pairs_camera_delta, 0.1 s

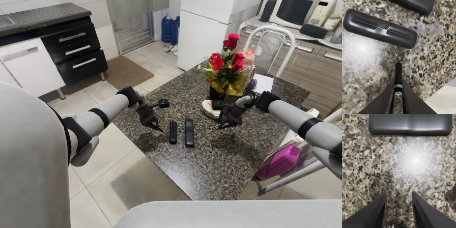R 225 49 771, -46 61 64, 3 -71 70, 31. L -67 61 773, 44 69 57, 23 53 -82, 9. Base. Camera 685, 1 -69 -72

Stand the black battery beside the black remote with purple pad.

R: position x=+9 y=+6 z=+2 rotation rx=+2.4 ry=-1.9 rz=-7.6 grip=+1 | L: position x=+0 y=+4 z=+1 rotation rx=+1.9 ry=+0.1 rz=+8.1 grip=-9 | base forward=+0 left=+0 turn_left=+0.0
